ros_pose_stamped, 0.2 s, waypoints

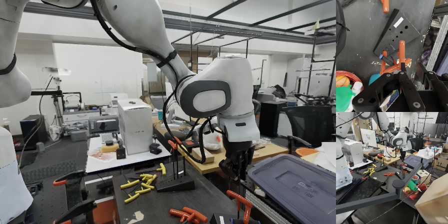R 575 -345 278, 21 0 -98, 98 -2 21, 25. Camera 162 -579 570, 56 81 -20, 82 -57 -2
pose: {position: {x: 0.5753, y: -0.3446, z: 0.2783}, orientation: {x: 0.709, y: 0.697, z: 0.074, w: 0.073}}
gripper: {position: 0.0250}

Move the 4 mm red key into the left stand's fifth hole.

pose: {position: {x: 0.5750, y: -0.3443, z: 0.2648}, orientation: {x: 0.710, y: 0.697, z: 0.074, w: 0.073}}
